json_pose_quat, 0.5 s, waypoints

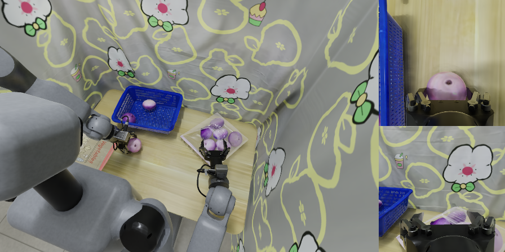R 419 -309 176, 92 29 -26, 31 -95 0, 88. L 332 85 34, 26 -14 -96, -97 -5 -26, 75. Camera -10 -332 942, 51 16 -85, 31 -95 0
{"right": {"position": [0.419, -0.309, 0.176], "rotation": [0.094, -0.785, -0.122, -0.600], "gripper": 0.088}, "left": {"position": [0.332, 0.085, 0.034], "rotation": [0.041, -0.711, 0.688, -0.143], "gripper": 0.075}}

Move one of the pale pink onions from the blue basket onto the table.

{"left": {"position": [0.333, 0.084, 0.035], "rotation": [0.042, -0.710, 0.688, -0.146], "gripper": 0.048}}
